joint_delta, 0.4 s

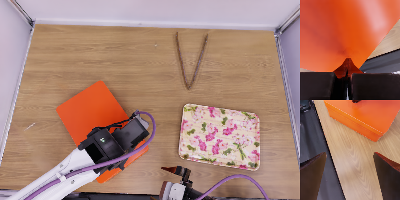R joints 69 45 24 -2 -1 0, 102 -29 142, 32 86 -40, 94 -35 1, 86. L joints -49 94 71 -64 -3 -16, 175 107 99, 9 -2 -100, -53 -85 -3, 0. Camera 171 3 752, 29 1 -96, 3 -100 0

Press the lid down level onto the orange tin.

R500500500500500500501 L491513479554510486500
